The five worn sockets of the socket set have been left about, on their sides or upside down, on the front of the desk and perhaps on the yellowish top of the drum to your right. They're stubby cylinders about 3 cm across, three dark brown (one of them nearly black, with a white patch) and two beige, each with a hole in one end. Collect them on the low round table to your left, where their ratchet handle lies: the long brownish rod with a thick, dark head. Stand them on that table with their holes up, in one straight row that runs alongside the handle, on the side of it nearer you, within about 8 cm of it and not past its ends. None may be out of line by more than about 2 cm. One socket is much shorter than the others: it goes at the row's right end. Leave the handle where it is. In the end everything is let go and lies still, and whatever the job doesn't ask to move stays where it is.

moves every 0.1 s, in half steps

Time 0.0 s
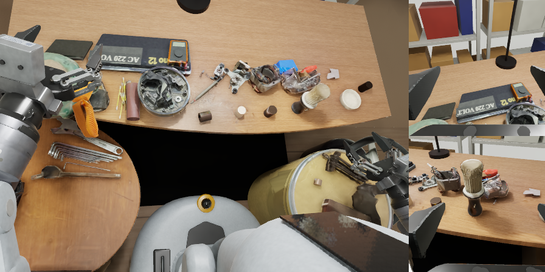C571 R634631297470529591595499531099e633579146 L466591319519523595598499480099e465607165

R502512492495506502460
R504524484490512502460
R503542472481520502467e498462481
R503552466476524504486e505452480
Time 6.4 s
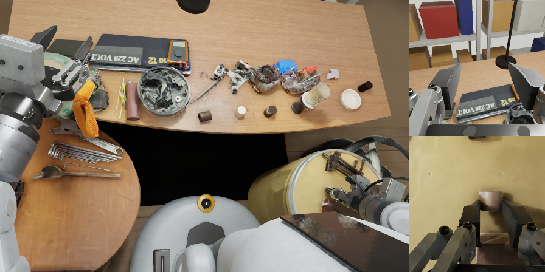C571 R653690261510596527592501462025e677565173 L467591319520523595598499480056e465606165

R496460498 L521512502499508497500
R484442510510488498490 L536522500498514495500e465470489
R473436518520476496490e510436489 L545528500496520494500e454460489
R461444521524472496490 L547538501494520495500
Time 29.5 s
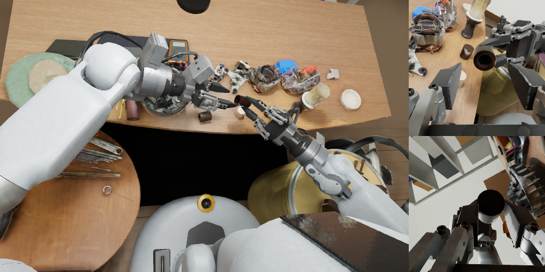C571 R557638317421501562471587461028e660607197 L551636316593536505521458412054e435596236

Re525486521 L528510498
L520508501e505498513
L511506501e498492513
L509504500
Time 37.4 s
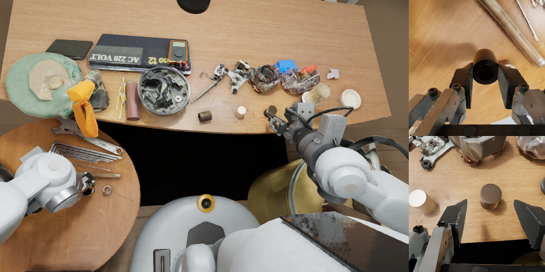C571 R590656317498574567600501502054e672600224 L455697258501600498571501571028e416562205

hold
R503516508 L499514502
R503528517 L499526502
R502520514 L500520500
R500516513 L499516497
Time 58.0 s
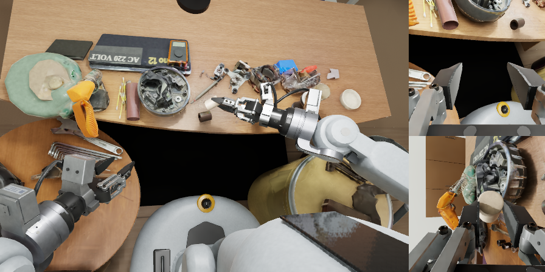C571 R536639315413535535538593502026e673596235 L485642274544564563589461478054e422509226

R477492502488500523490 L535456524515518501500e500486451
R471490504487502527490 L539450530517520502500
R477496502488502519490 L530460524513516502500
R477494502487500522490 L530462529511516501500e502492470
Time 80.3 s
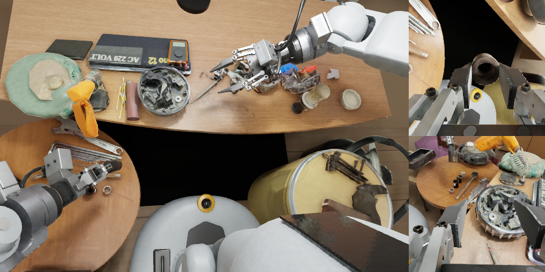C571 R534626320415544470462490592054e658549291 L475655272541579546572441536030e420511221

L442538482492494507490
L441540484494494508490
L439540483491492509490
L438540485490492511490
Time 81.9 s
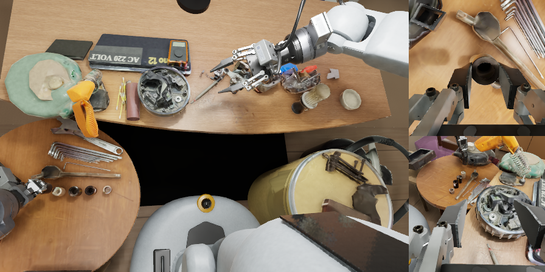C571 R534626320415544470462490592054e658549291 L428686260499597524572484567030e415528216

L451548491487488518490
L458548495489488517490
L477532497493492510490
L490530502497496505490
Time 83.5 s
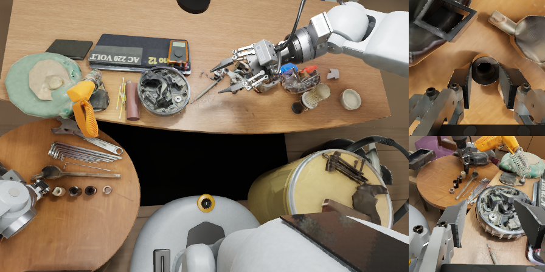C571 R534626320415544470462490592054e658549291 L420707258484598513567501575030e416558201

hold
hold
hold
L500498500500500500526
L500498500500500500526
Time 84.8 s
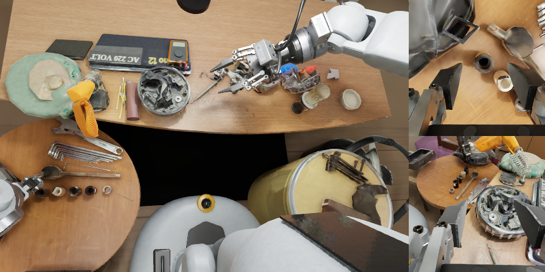C571 R534626320415544470462490592054e658549291 L419690258483598513566501575054e414537211

L513438491
L512450495
L511474496
L506492501
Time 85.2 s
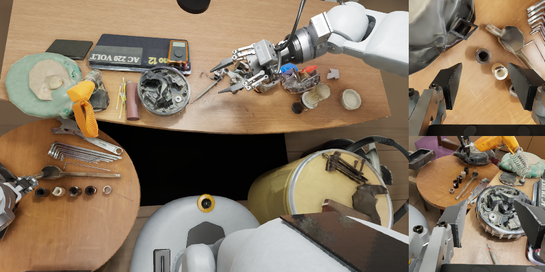C571 R534626320415544470462490592054e658549291 L420682257484598513567502575054e416525218

L505500498
hold
hold
hold
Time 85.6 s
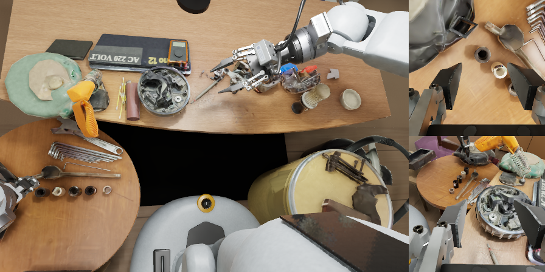C571 R534626320415544470462490592054e658549291 L421682257484598513567501575054e416525218

hold
hold
hold
hold
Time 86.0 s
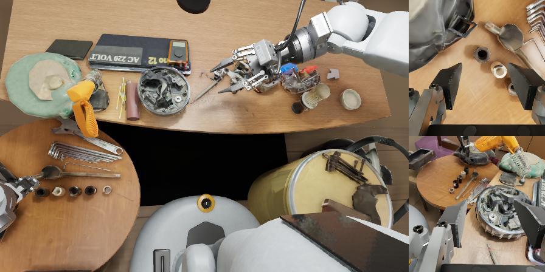C571 R534626320415544470462490592054e658549291 L421682257484598513567501575054e416525218

hold
hold
hold
hold
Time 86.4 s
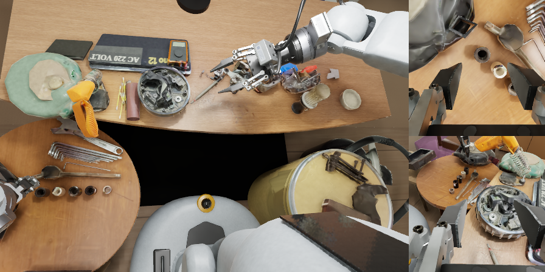C571 R534626320415544470462490592054e658549291 L421682257484598513567501575054e416525218

hold
hold
hold
hold
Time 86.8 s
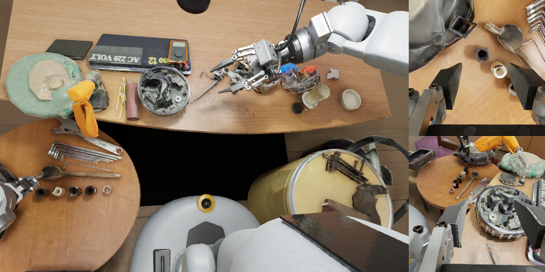C571 R534626320415544470462490592054e658549291 L421682257484598513567501575054e416525218

done
